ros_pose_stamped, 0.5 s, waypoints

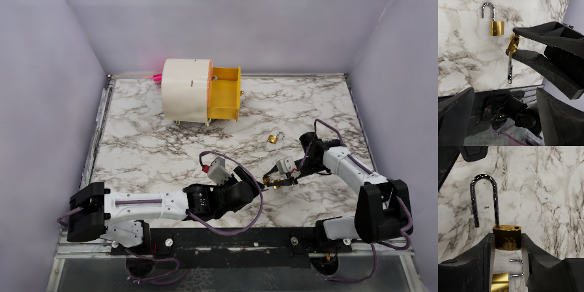R 185 -127 116, -17 90 -39, 92 29 25, 31. L 131 -64 159, 61 -51 -60, 27 -58 77, 71. Camera -154 49 962, 49 -1 -87, -1 -100 0
right_pose: {position: {x: 0.1853, y: -0.1275, z: 0.1159}, orientation: {x: -0.437, y: -0.709, z: -0.407, w: 0.374}}
right_gripper: {position: 0.0307}
left_pose: {position: {x: 0.1305, y: -0.0642, z: 0.1589}, orientation: {x: 0.855, y: 0.265, z: 0.243, w: 0.375}}
left_gripper: {position: 0.0714}

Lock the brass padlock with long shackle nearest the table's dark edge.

right_pose: {position: {x: 0.1853, y: -0.1275, z: 0.1159}, orientation: {x: -0.438, y: -0.709, z: -0.407, w: 0.375}}
right_gripper: {position: 0.0000}
left_pose: {position: {x: 0.1379, y: -0.0674, z: 0.1548}, orientation: {x: 0.852, y: 0.262, z: 0.257, w: 0.372}}
left_gripper: {position: 0.0715}
